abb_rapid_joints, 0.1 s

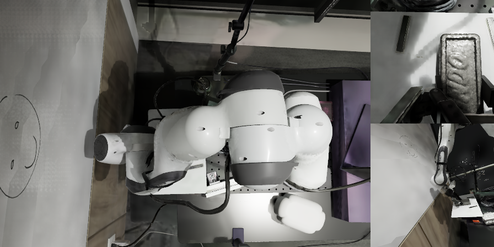R joints 3 18 0 -136 -1 122 0, 350 18 77, -54 -3 -84, -7 100 0, 50. Camera 307 88 1312, 0 -13 -99, -100 -2 0
MoveAbsJ [3.2,18.5,-0.4,-135.7,-1.5,121.5,-0.2], vmax, fine, tool0;
g_MoveTo 50.0;

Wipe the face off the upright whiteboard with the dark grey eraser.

MoveAbsJ [3.5,13.7,-0.3,-137.4,-0.9,119.8,0.4], vmax, fine, tool0;
g_MoveTo 9.7;
